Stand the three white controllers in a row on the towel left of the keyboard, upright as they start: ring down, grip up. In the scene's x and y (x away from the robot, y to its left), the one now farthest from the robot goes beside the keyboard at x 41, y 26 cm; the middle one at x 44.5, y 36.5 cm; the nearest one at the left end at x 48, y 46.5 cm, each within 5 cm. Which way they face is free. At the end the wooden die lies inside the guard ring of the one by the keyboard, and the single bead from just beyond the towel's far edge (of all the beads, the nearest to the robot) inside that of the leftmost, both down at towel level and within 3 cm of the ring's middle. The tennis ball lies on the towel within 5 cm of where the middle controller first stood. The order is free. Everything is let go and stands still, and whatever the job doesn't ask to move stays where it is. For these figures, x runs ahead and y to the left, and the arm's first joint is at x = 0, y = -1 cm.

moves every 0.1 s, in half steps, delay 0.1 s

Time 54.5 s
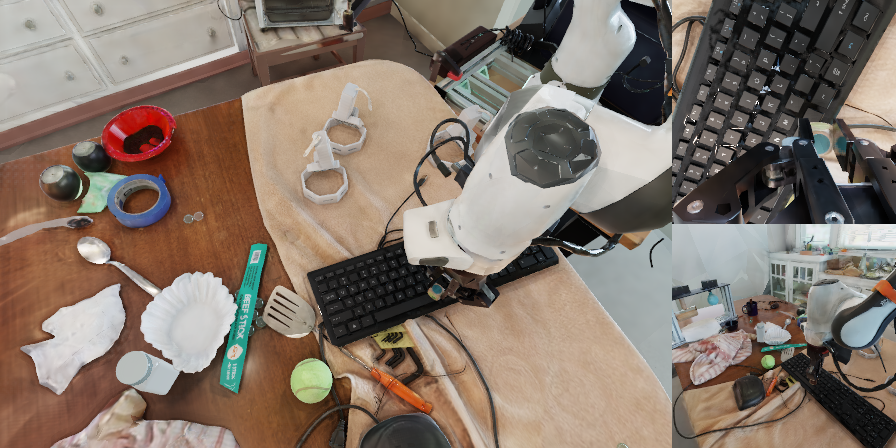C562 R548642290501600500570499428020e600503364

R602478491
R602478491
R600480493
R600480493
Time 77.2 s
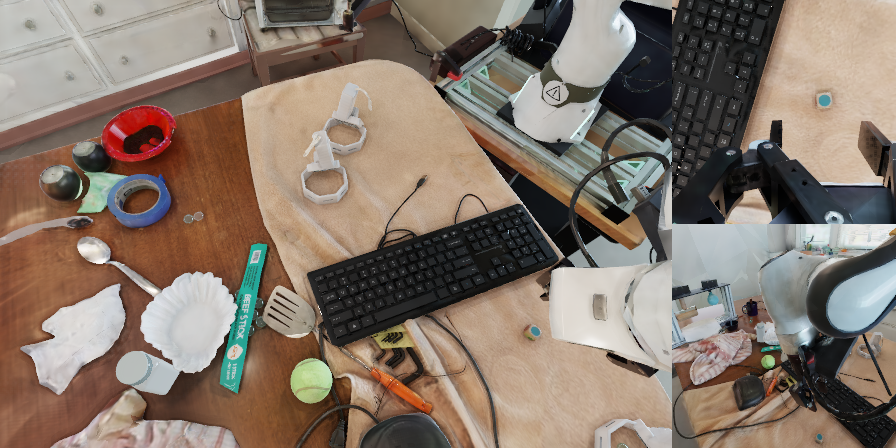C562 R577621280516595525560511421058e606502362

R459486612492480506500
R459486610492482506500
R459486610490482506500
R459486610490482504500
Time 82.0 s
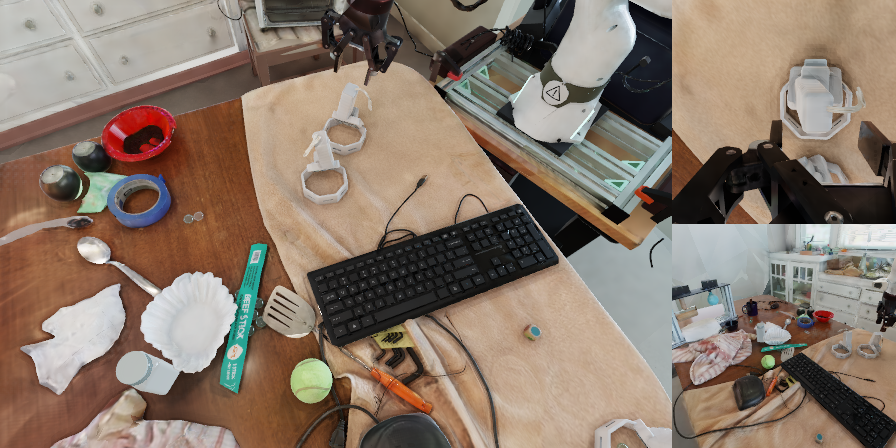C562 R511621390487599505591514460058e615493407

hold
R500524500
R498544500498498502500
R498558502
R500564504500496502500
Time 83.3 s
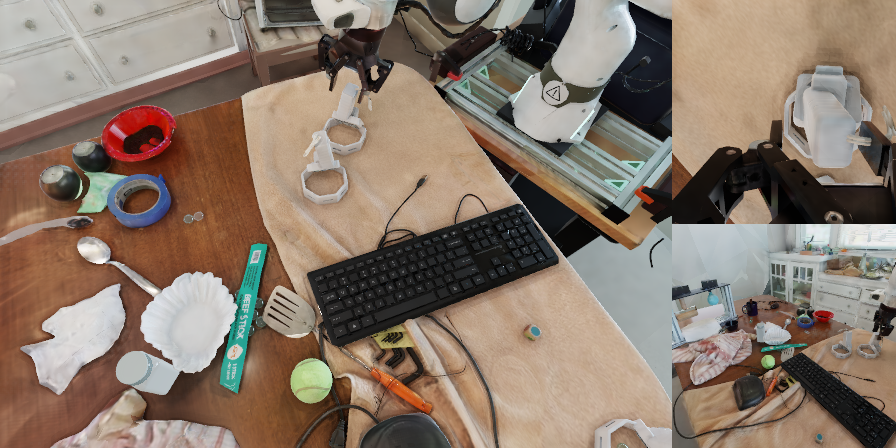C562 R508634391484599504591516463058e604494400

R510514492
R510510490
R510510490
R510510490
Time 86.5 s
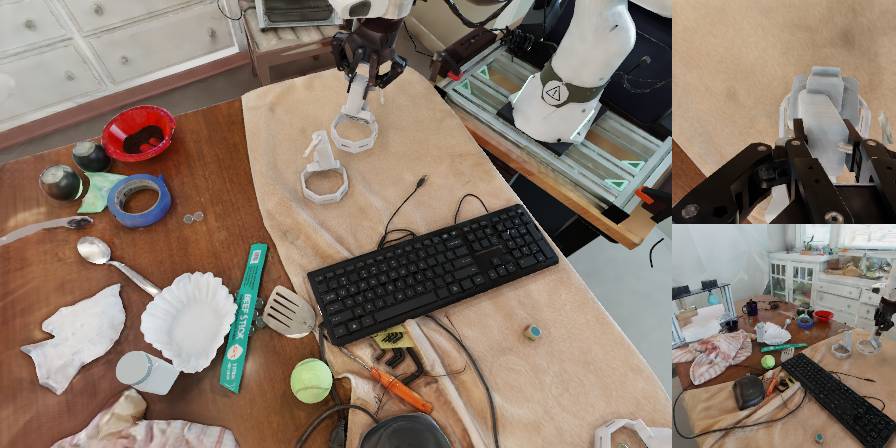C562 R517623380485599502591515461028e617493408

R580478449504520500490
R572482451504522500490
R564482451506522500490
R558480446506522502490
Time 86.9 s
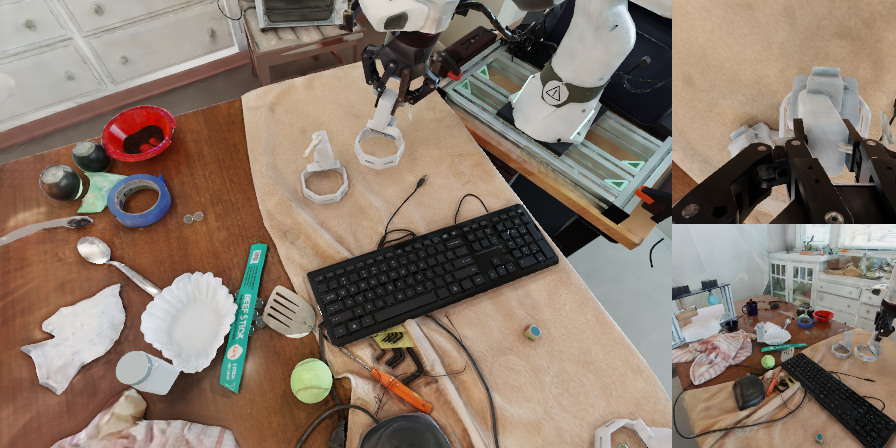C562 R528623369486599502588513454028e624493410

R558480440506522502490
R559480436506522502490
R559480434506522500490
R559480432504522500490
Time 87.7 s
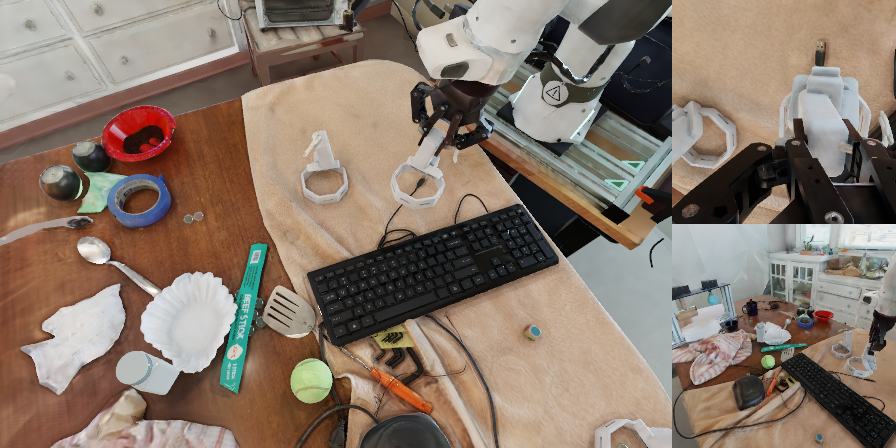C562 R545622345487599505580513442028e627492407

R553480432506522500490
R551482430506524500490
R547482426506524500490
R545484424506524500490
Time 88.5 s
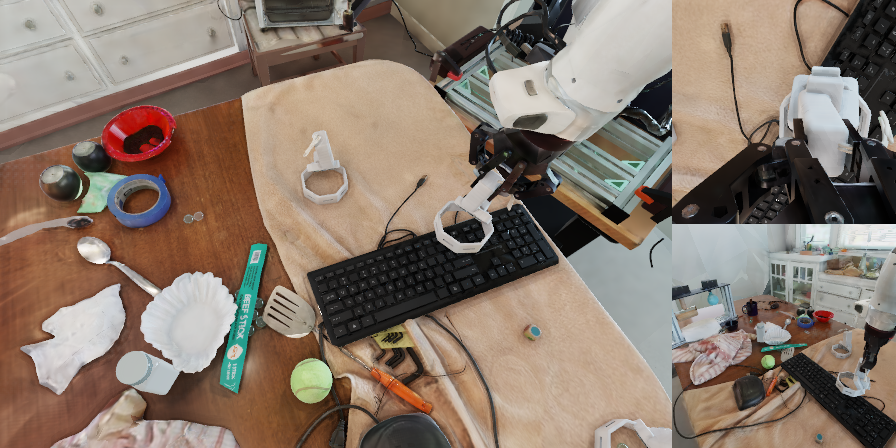C562 R563621322488599505571512431028e626492401

R545490418508524500490
R545490416508522500490
R547490416508522500490
R547490416508522498490
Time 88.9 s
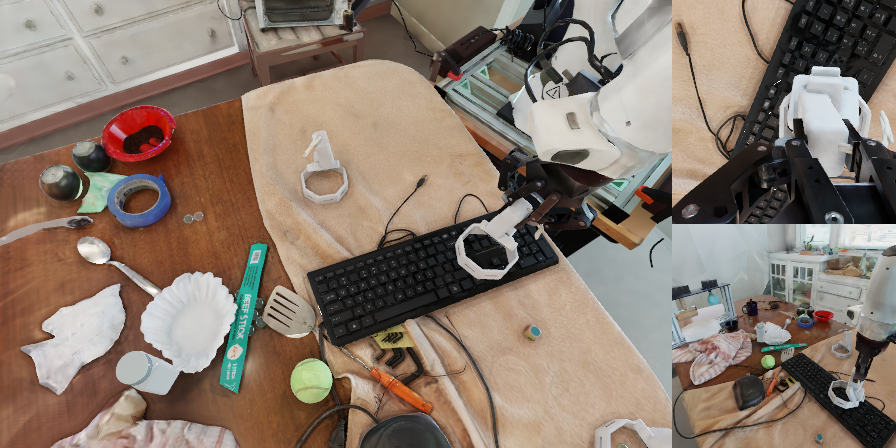C562 R571621310489599506566512426028e624492395

R547490416508524498490
R547490416508524498490
R547492416508524498490
R547492414508522500490
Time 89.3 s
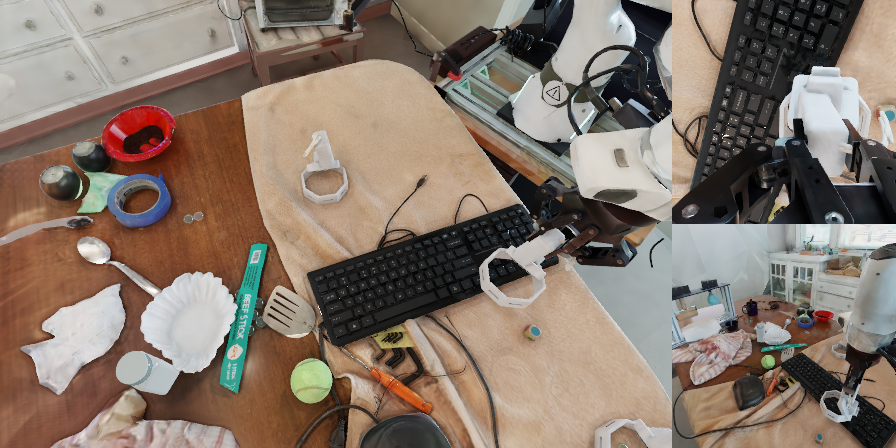C562 R580621296490599508559512420028e620493387

R549492414506522500490
R547490414506522500490
R547490414508522500490
R545490414508522500490
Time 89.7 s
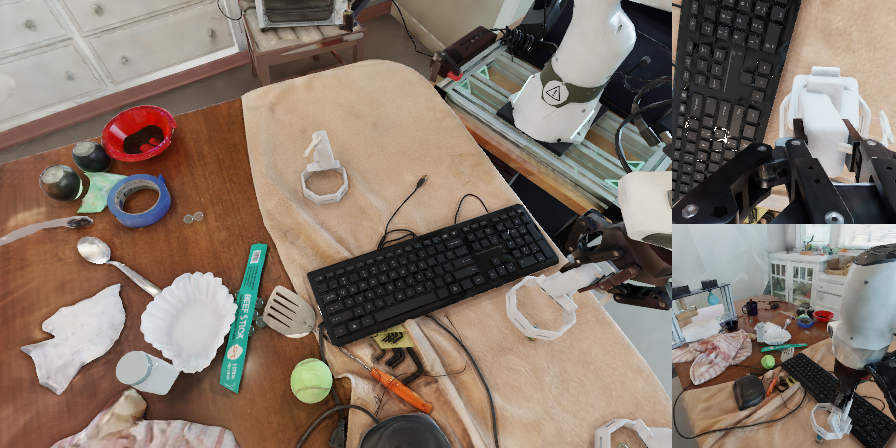C562 R588621286492599508554511417028e618494380

R545490414508522500490
R543494414508522502490
R543496414508524502490
R541498414508522504490
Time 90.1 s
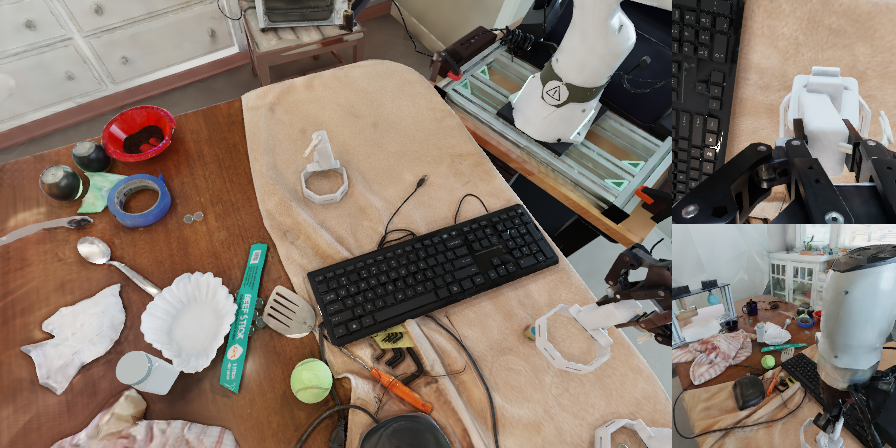C562 R597621274495600508548510413028e615497371

R531518424508518504490
R521532436508512506490
R510540450508510506490
R504538460508508506490
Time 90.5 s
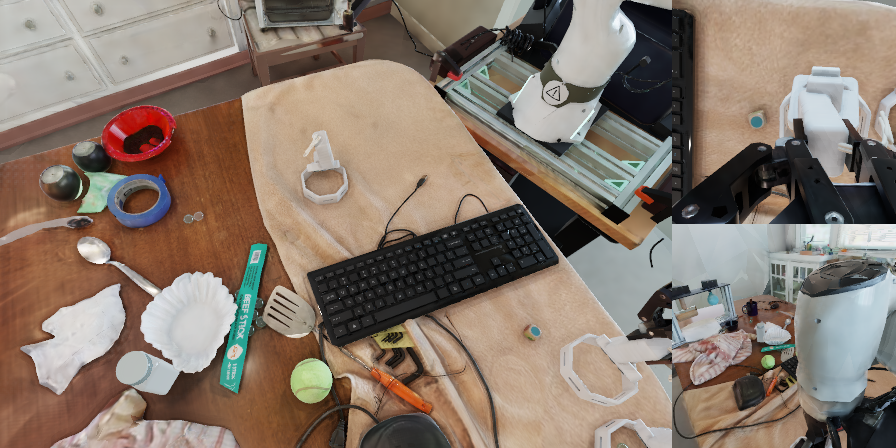C562 R604626264496599510544511411028e612501362

R496524468506508506490
R490516476504506508490
R486512482502506508490
R484510488502506508490
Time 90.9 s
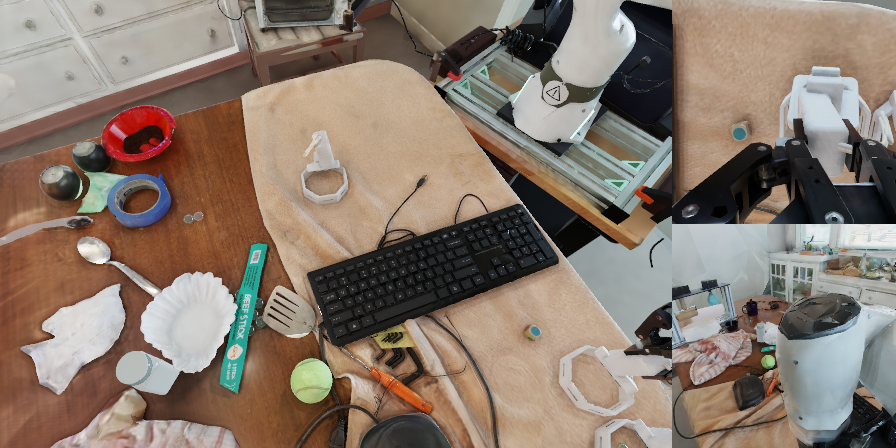C562 R605632262496599512544512411028e611504357

R484510488500506508490
R482508488500506508490
R482508488500506508490
R482508490500506508490
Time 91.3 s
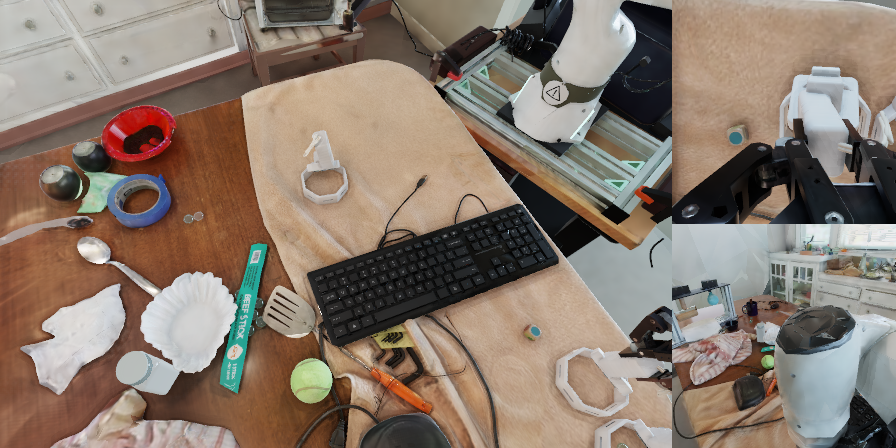C562 R606635262497599512544513411028e610505355

R482508490500506508490
R482502490500506508490
R482502490500506508490
R482502490500506508490
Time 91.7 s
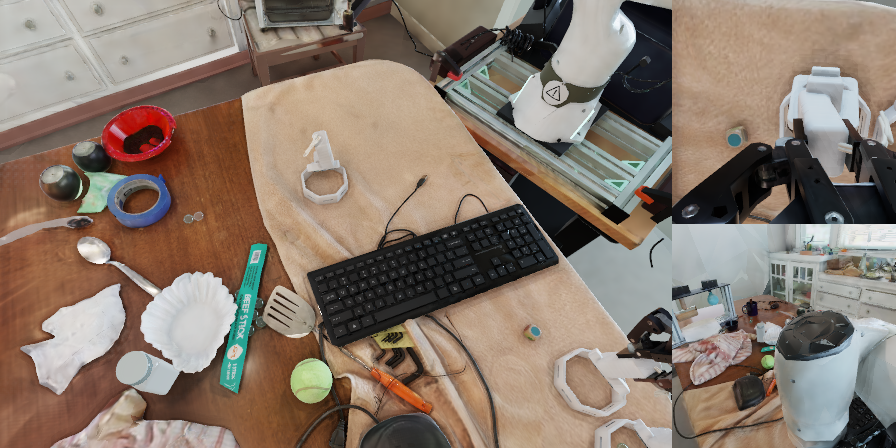C562 R606635262496599512543513411028e610506354

R482502490500506508490
R482502490500506506490
R482502490500506506490
R482502492500504506490
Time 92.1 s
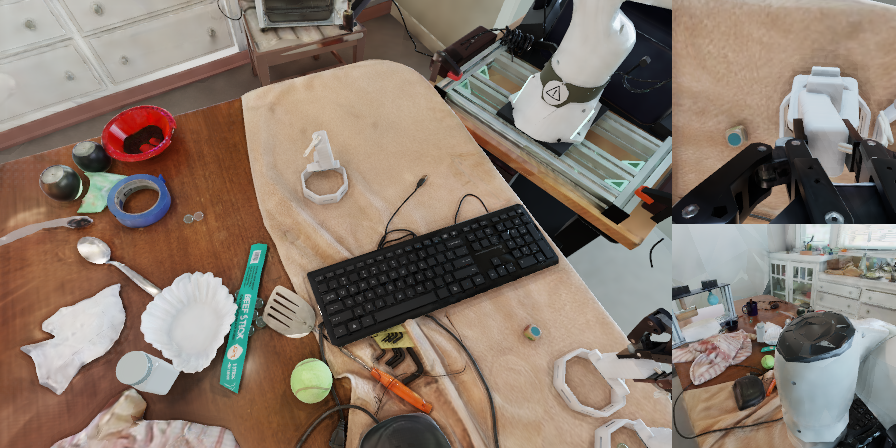C562 R605635261495599512542513410028e610506354

R486502494
R490502498
R494500500
hold
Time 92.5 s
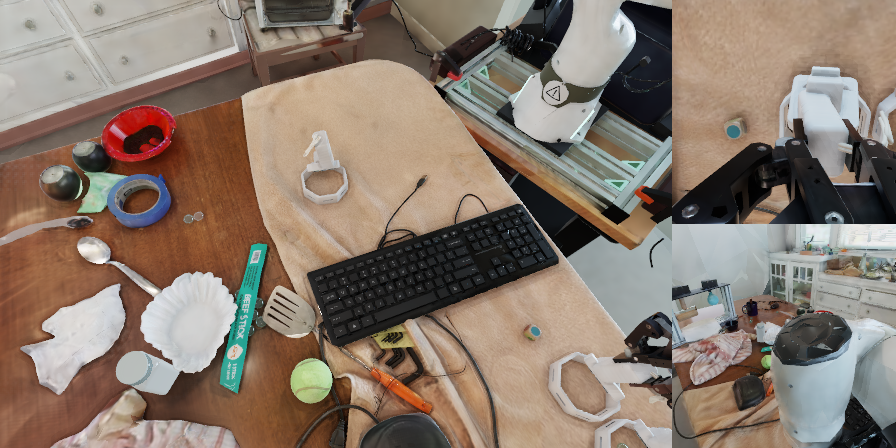C562 R604635260493599512541513410028e609506353

R498500504
R500500504
R500500504
R500500504
R500500504
R500500504
R500500506
R500500506
R500500506
R500500506
R500500504
R500500504
R502500504
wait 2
R502498502500500498530
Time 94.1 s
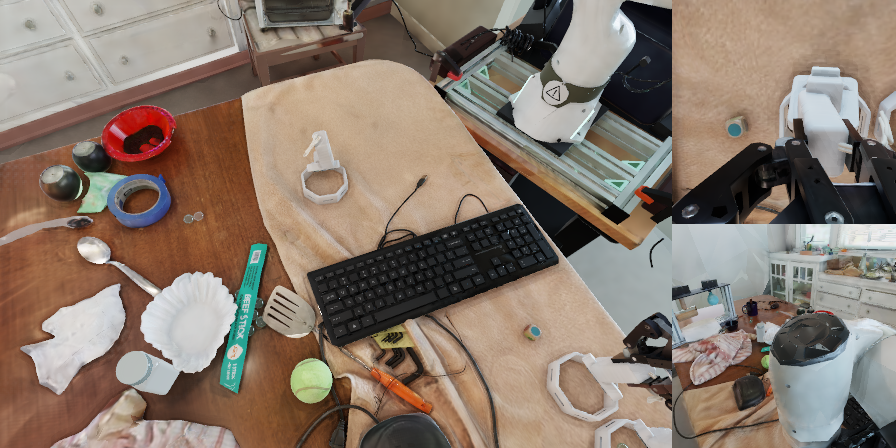C562 R603636260493599512541514410028e609507353

R502498502500500498530
R502496502500500498530
R504492498498500498521
R506460492498500500512
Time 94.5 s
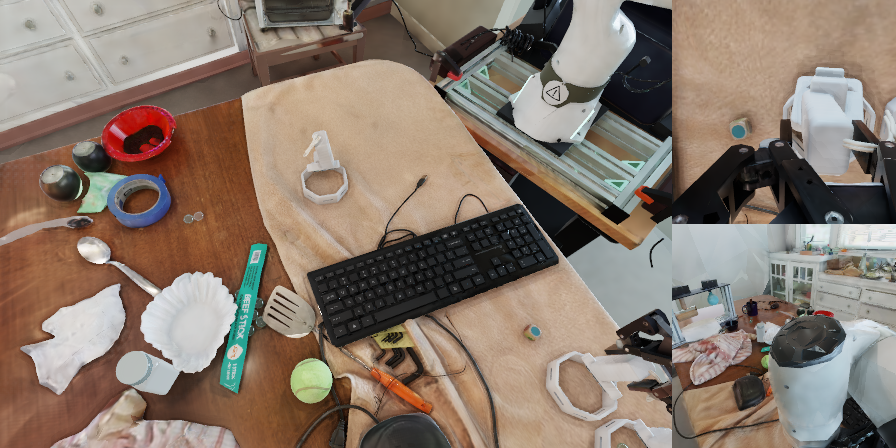C562 R603636261493599514540515410055e609507353

R508428488
R498406496496498498500
R486390508496496498500
R468404530494488496500
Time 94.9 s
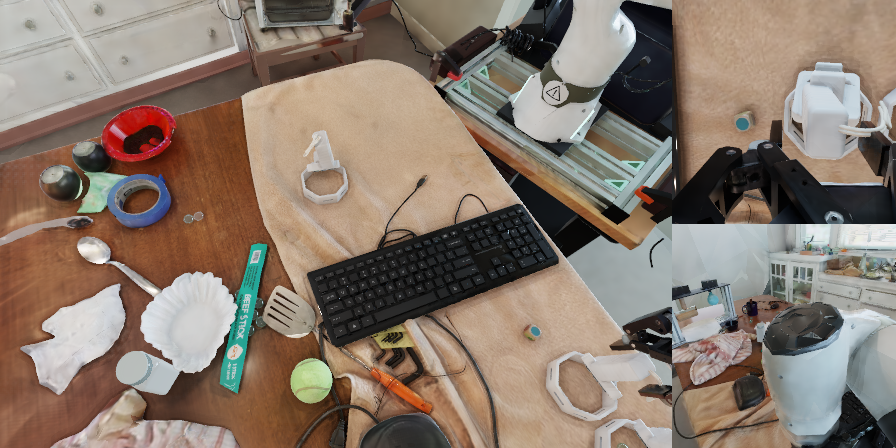C562 R601629261493599514541516410058e610505356

R452422548494482494500
R443450564494476492500
R441470576494474492500
R441480578492472492500
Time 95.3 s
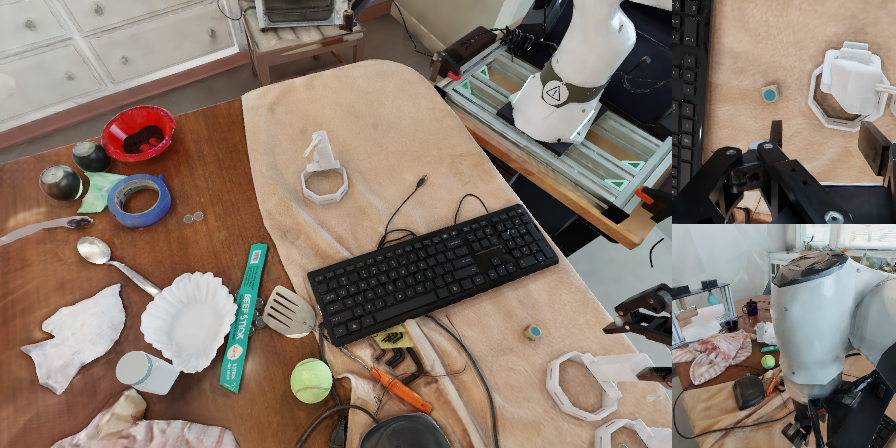C562 R592622267494599514550515415058e610501363

R443484574488472492500
R441484570486472494500
R441484570486472494500
R441482568486472494500
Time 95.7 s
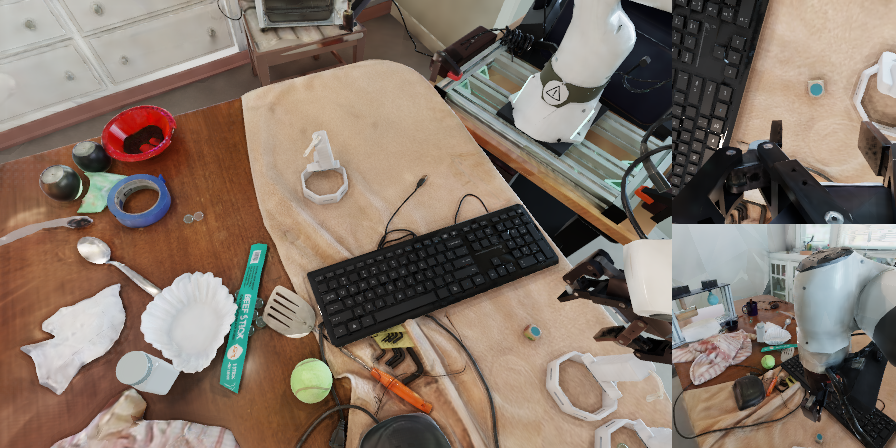C562 R581622278496599513562513423058e610498370

R439482566484470494500
R439482564484470496500
R437482564484472496500
R439482564484472496500
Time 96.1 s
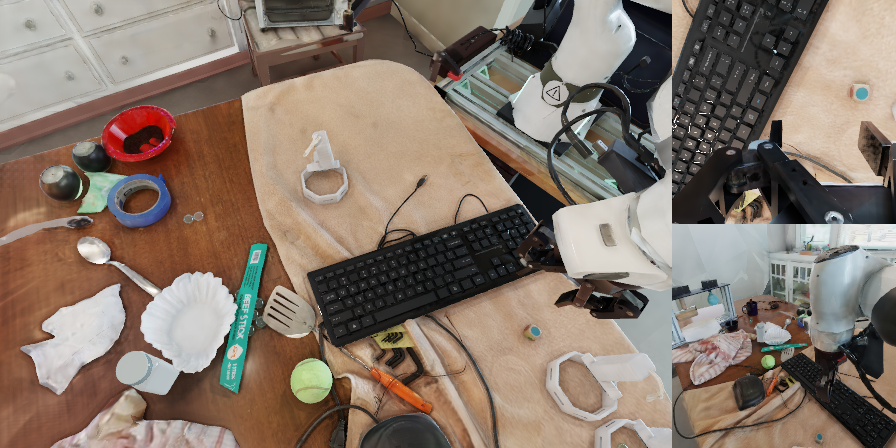C562 R571622289498599511573509433058e611496376

R438482562484472496500
R438482560484472496500
R436482559484472496500
R436482557484472496500
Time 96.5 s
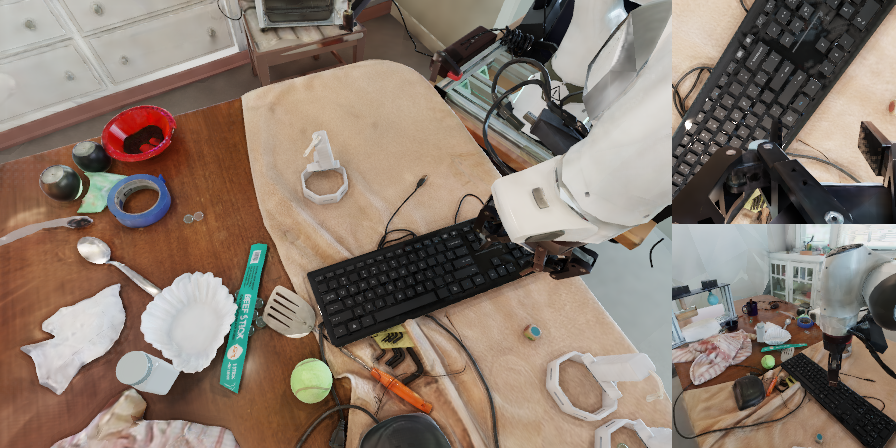C562 R560622300501600509583504444058e611494381

R436484555484472498500
R436484555484472498500
R436484555484472498500
R434484553484472498500
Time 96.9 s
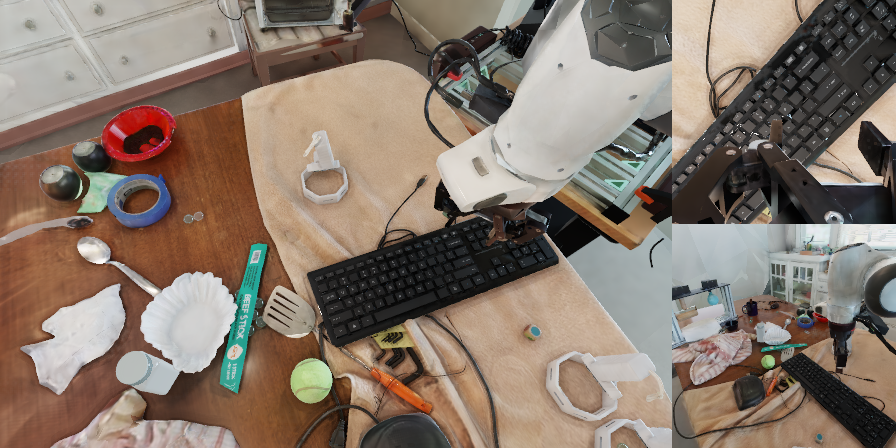C562 R550622310504600508590499456058e610494384

R434484553484472498500
R432484553484472500500
R432484553486472500500
R432484551486472500500
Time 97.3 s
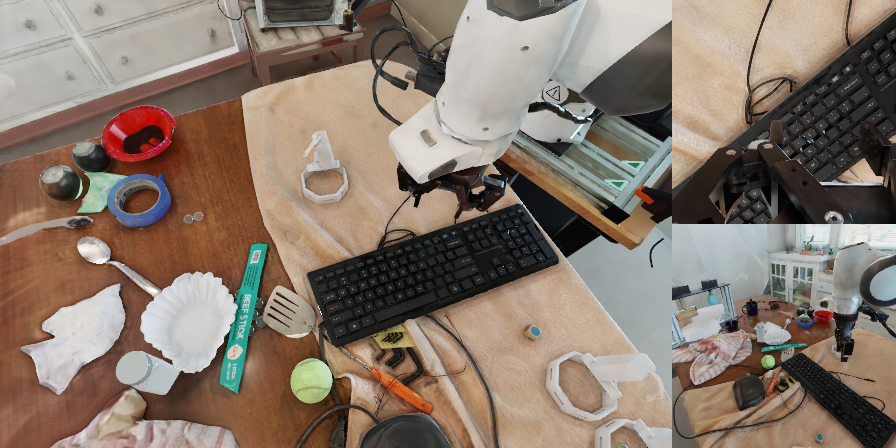C562 R539623321507600506595495470058e609494386

R432482549486472498500
R430482547486472498500
R426482547488472498500
R424484547488472496500
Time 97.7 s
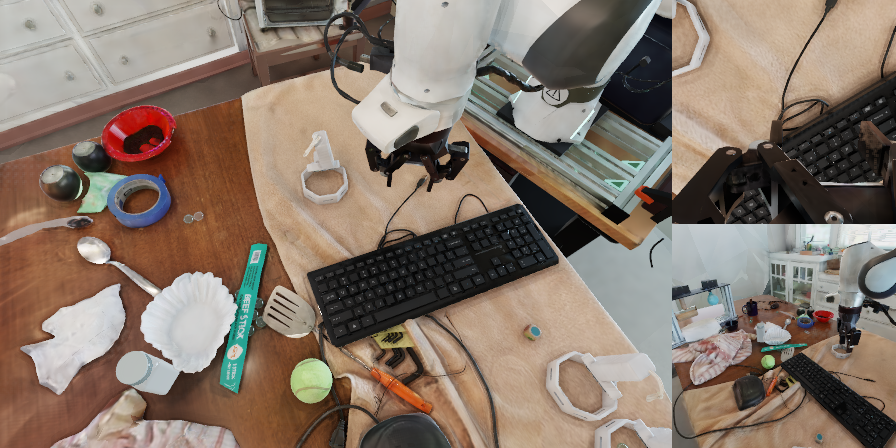C562 R529622331508600503598493484058e606494388

R422488545490472494500
R418490545490472494500
R416492543490472496500
R416492543490472496500
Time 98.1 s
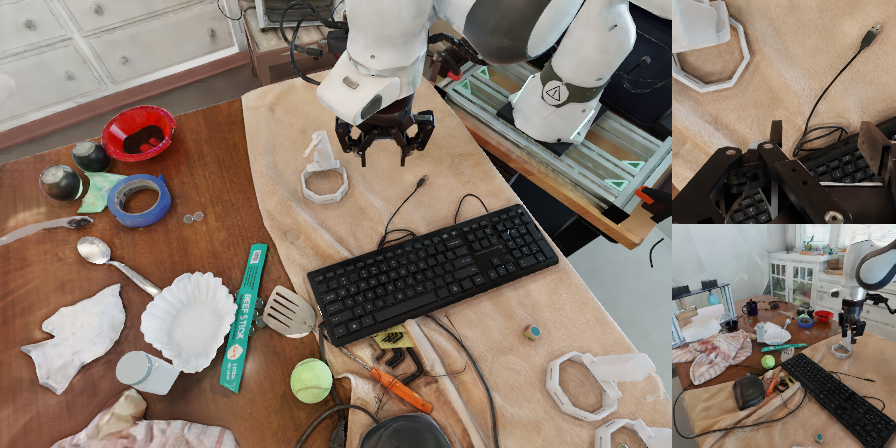C562 R519622341511599503599489499058e603495388

R416492543490472496500
R416490543490476496500
R418490539492480496500
R434490525492484498500
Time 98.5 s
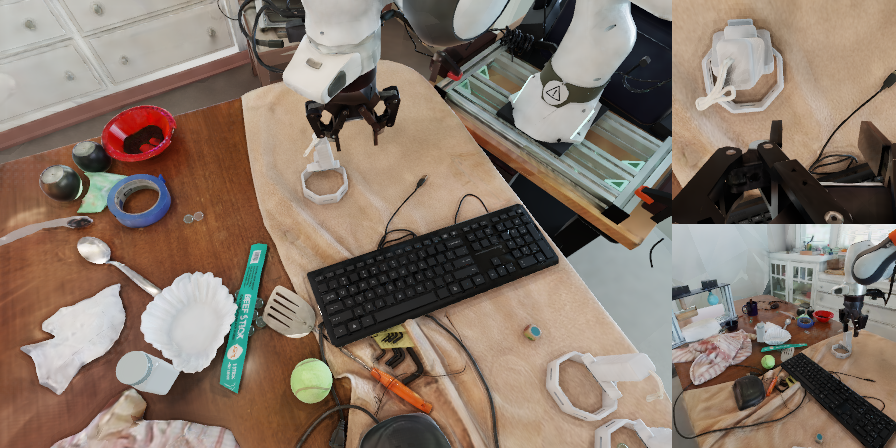C562 R509622351514599502598486512058e597497387

R440490518492490500500
R448490510492496502500
R454488508494498502500
R458488506494500502500
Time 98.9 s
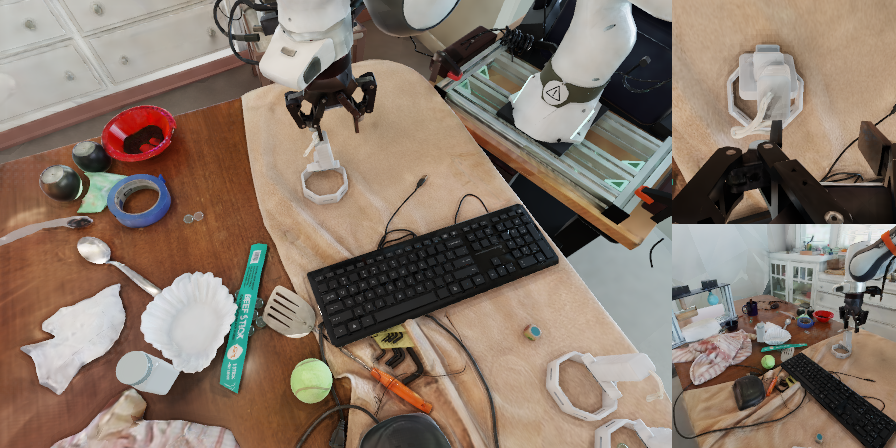C562 R503623356515599502598485516058e593499387

R462486504494500502500
R466486500494500502500
R468486498494500502500
R470486498494500504500
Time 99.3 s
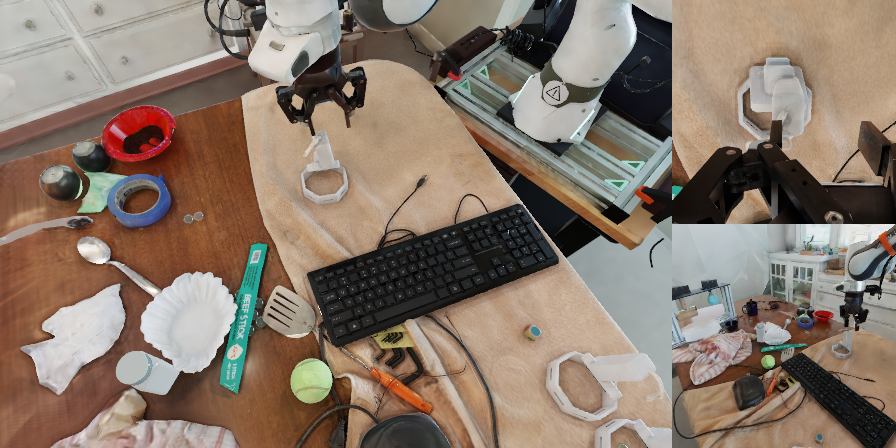C562 R500623359515599503597485516058e591499387

R470488498494500504500
R470488498494500504500
R472488496494500504500
R476486492494500502500
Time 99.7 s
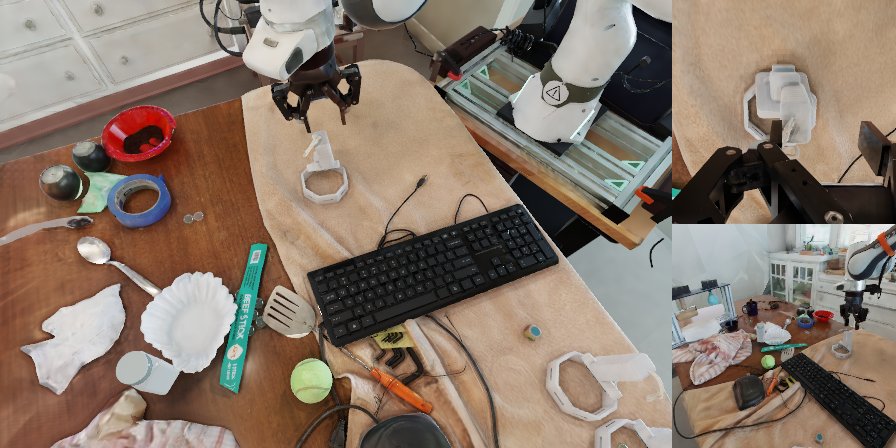C562 R498623360515599503598485516058e590500387

R480486488494500502500
R482486486494502502500
R484486486492502504500
R484486486492502504500
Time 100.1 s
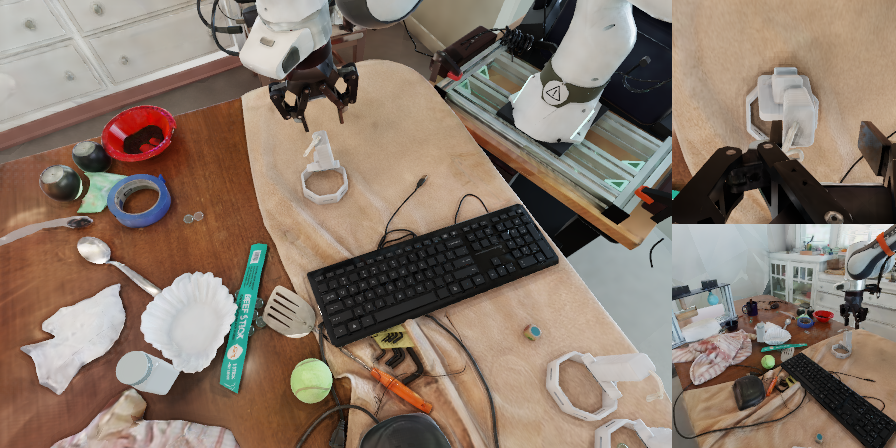C562 R498623360515599502597484516058e589500386

R486488490494500504500
R490492494
R494496496
hold
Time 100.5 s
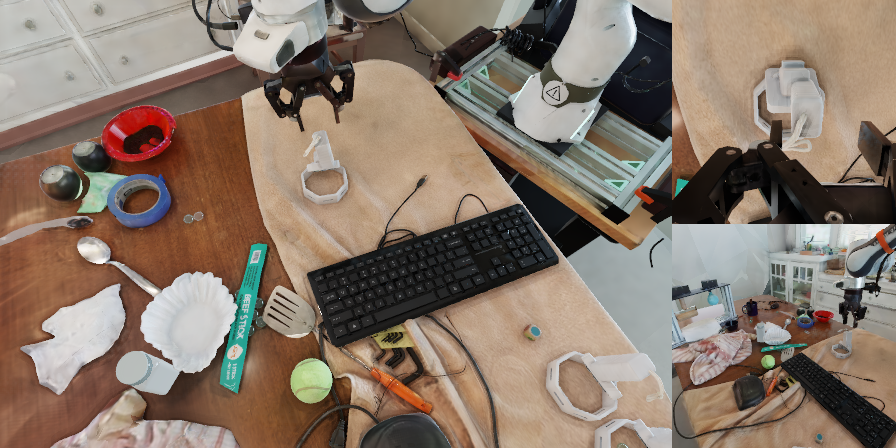C562 R496621359514599500598486516058e589500386

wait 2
R504526496500502500500
R506546496
R506560496500504498500
R508564496
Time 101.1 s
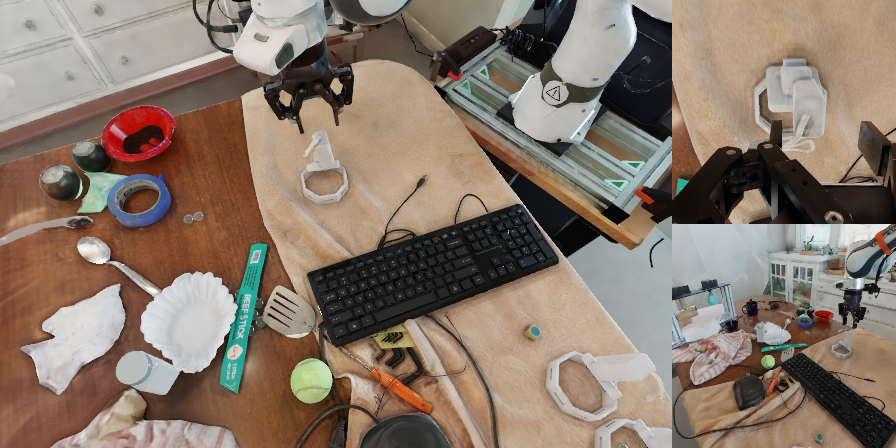C562 R496624359515599499598485515058e588501386

R508558496500504498500
R506548496
R506538496
R506530496
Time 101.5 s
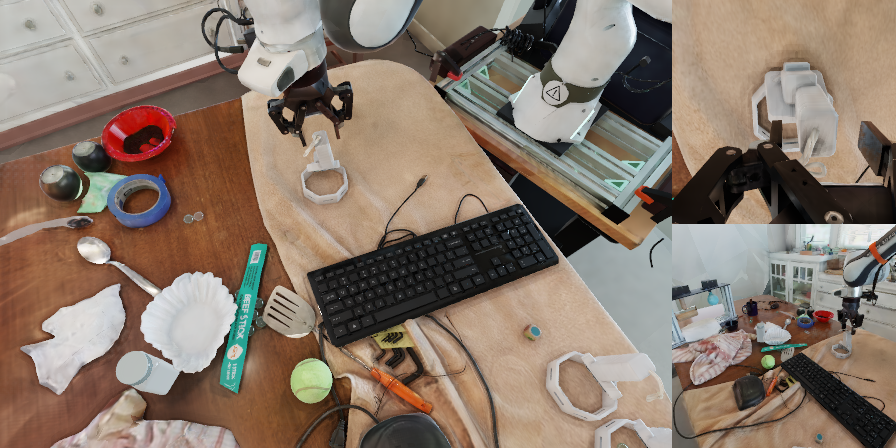C562 R496632359516599499598484514058e584503384

R508526496500502500500
R508526496
R508522496
R506518496
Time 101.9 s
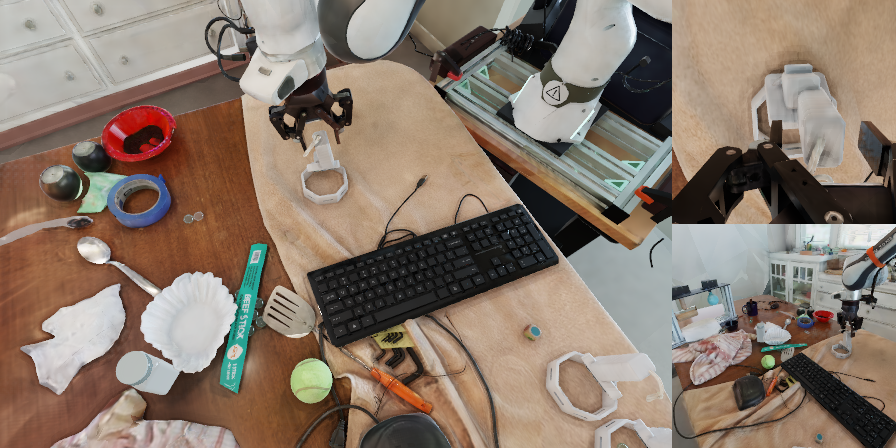C562 R497634359517599499598483513058e583504383

R506514496
R506512496
R506512496
R508512496
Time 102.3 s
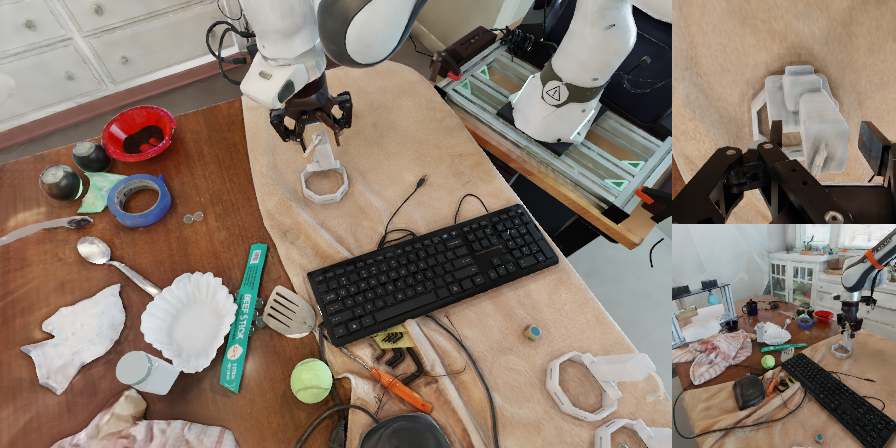C562 R497635359517599499598483513058e582505383

R508512496
R508510496500500500460
R508508496500500500460
R506508496500500500460
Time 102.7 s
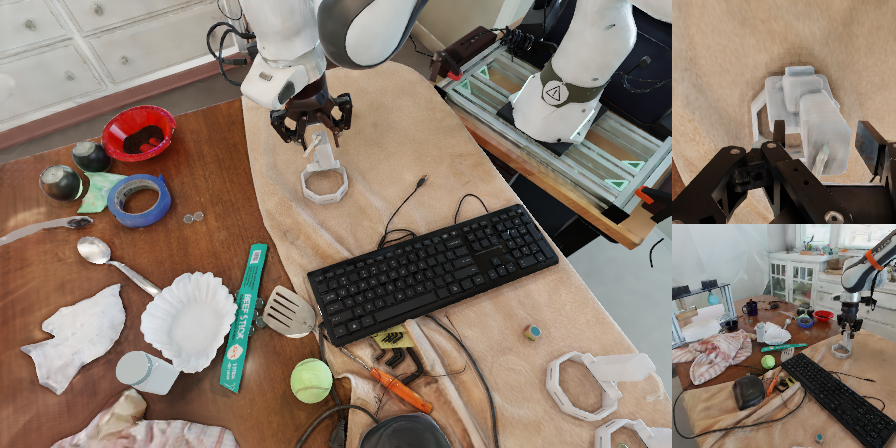C562 R497636359517598499598483513044e582505383

R506506496500500502460
R504504496500500502466
R504502498500500502472
R504502498500502500472
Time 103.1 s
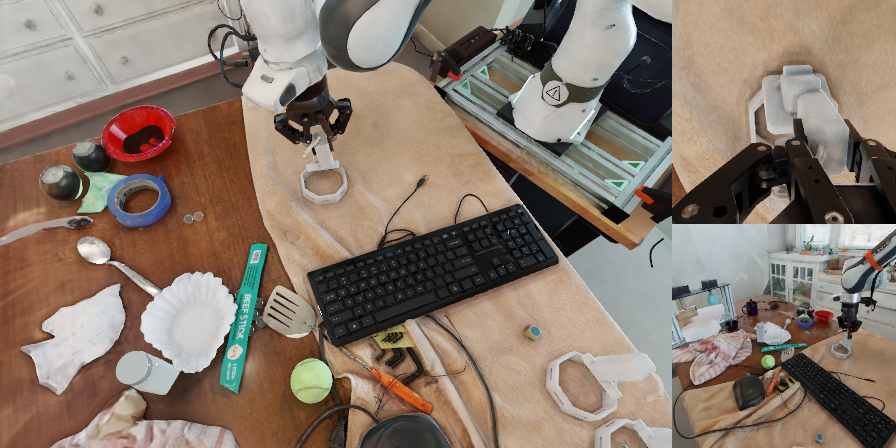C562 R497636358517598499598483513028e582505383

R504502498500502500472
R504502498
R504502498
R504502498
R504502498
R504502498
R504502498
R504502498
R504502498
R504502500
R504502500
R504502500
R504502500
R504474498
R506444498
R516418488
R528398482
R552400470502506498490
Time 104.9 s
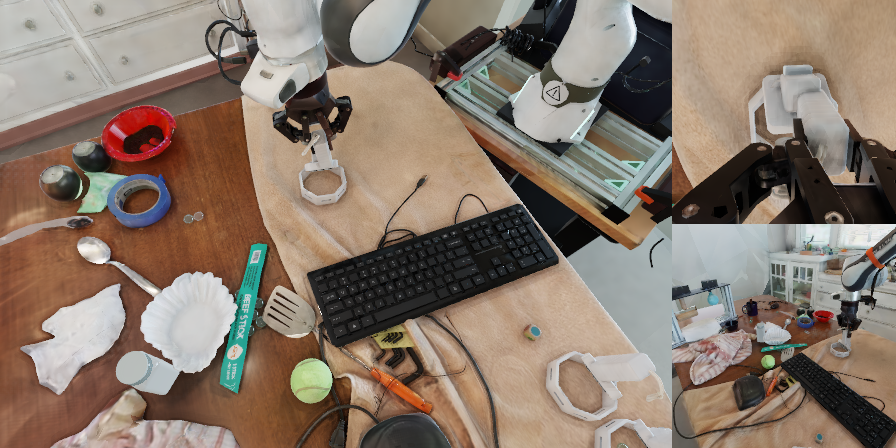C562 R497632356516599498598484514028e585503384

R570412463504510498490
R586438457504514498490
R594458457506514498490
R596472459506514498490
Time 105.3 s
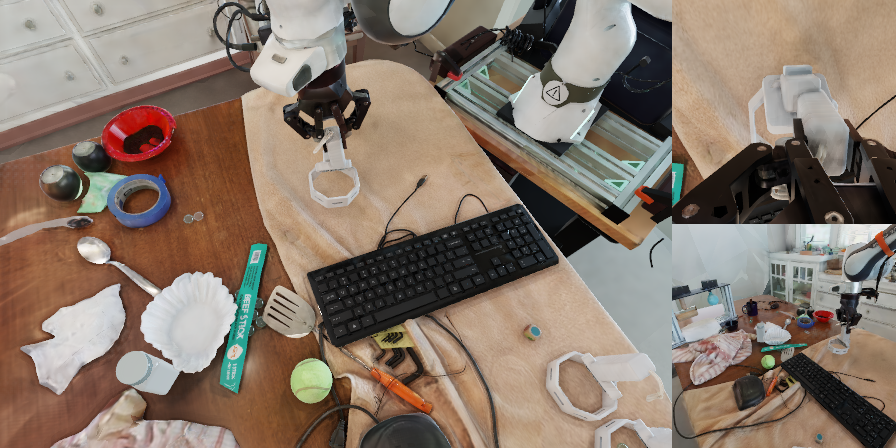C562 R506623347516599496598484510028e593499385

R590478459506516500490
R584480459506516502490
R580478457506516502490
R578478455504516502490
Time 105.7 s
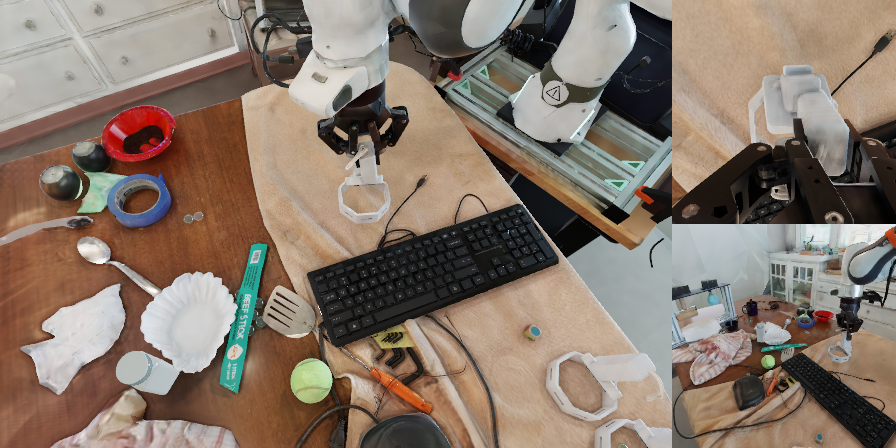C562 R519623339517598497598483503028e599496386

R576478453504516504490
R576478451504518504490
R578478451502518504490
R578478449502518502490
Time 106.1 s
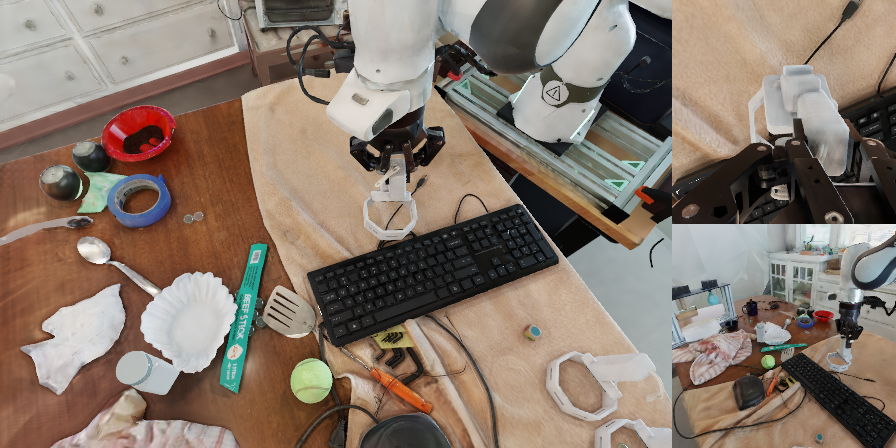C562 R531623330516599497599484497028e605495387

R576478449500518502490
R576478449500518502490
R574480447500518502490
R576480447502518502490
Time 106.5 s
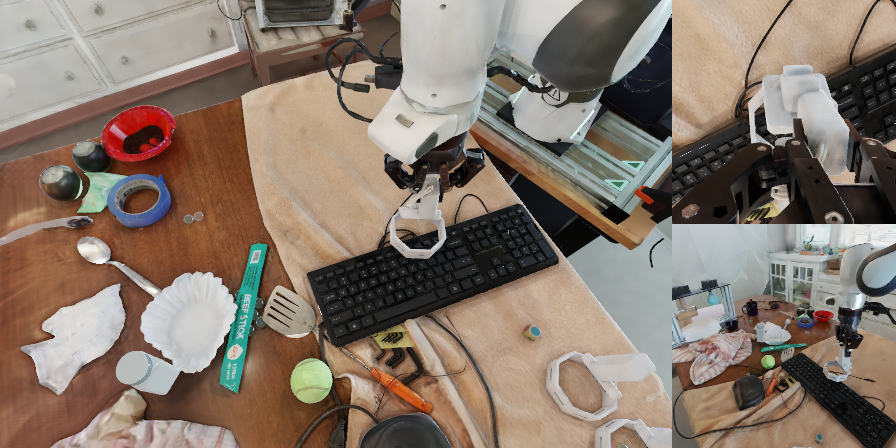C562 R542623321516599496598484490028e609494387

R576480445502518502490
R574480445502518502490
R574480445500516504490
R572480445500516504490
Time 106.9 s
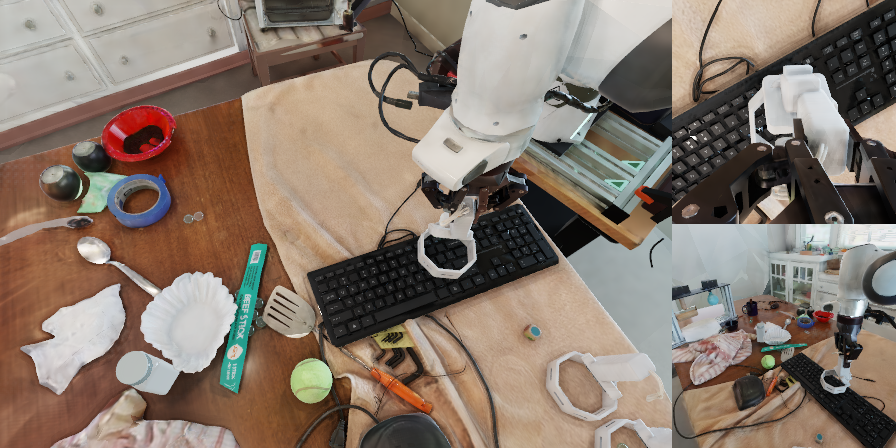C562 R554623311515599496597484484028e612493387

R574480445500518502490
R574480445500518502490
R572480445500518502490
R572480445502518502490
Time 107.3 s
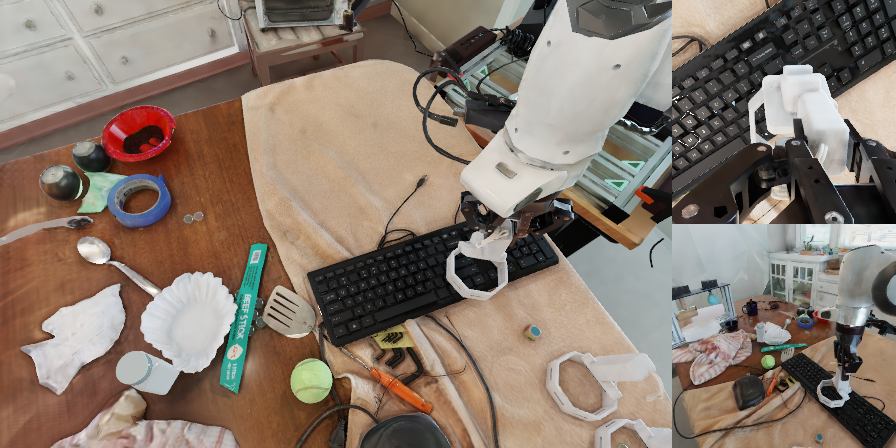C562 R566623302514599495596485478028e615493386

R572480443502518502490
R572482441502518502490
R570484439500518502490
R568492439500516500490
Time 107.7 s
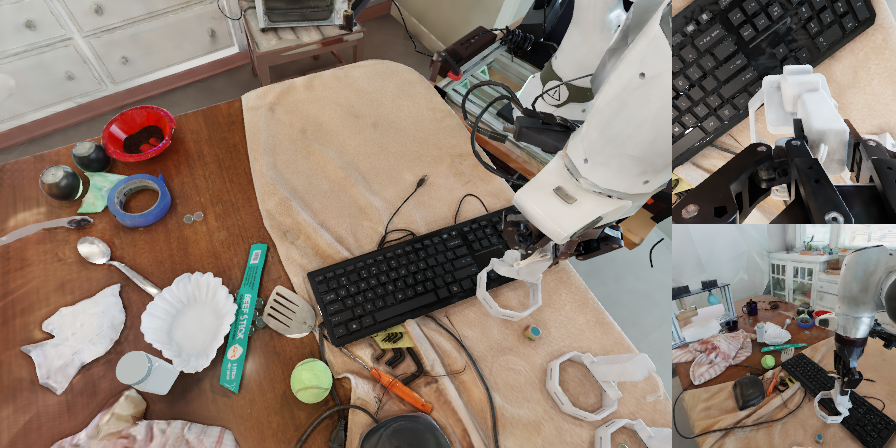C562 R578622294513599495595486471028e617493385

R566502439500514500490
R544504454502510498490
R530522462502508498490
R516534468502506498490
